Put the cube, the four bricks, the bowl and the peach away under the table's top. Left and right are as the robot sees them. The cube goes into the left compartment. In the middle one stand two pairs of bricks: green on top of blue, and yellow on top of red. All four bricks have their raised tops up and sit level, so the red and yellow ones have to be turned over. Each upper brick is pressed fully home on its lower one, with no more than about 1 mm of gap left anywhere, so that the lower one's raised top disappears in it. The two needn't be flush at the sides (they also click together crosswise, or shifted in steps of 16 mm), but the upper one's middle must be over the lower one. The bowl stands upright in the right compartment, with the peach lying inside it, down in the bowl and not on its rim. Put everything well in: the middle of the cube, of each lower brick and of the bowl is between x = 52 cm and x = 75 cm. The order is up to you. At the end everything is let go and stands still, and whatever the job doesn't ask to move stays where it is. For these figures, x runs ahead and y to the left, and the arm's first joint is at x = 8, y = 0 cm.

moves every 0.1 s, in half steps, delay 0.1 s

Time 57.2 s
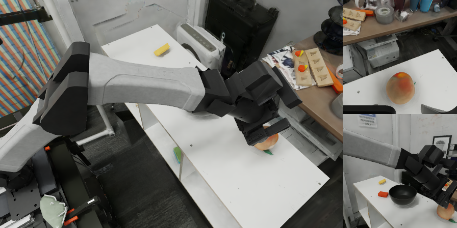C556 R558624322574565517522500403074

R504494498
R504496498
R504496498
R504496498
R502496498
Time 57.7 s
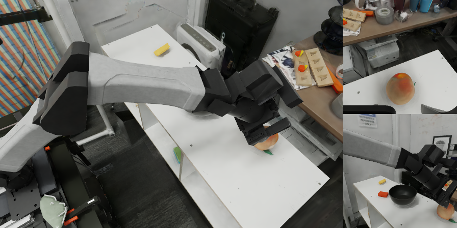C556 R558624322575564517522500403074

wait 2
R514512500
R528526497
R534534500
R526540501500500500500
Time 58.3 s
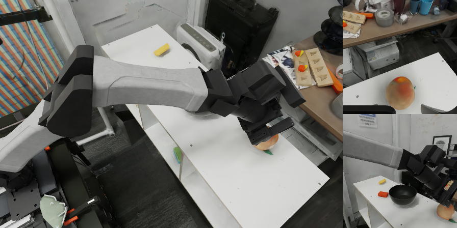C556 R562625322576563517522500403074

R514536500
R512526501
R516512504
R516508504
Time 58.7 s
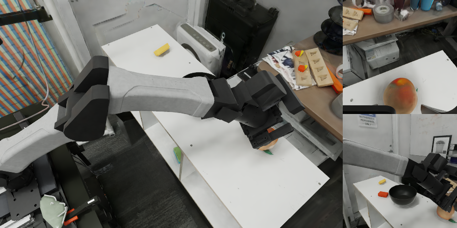C556 R564631323575564517522500403074

R514510504
R510518503
R508522501
R506526501
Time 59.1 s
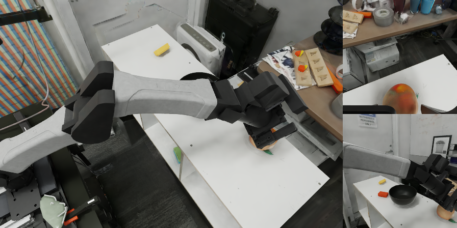C556 R567632323576562517522500403074

R504520500
R504518500
R504518500
R502516500
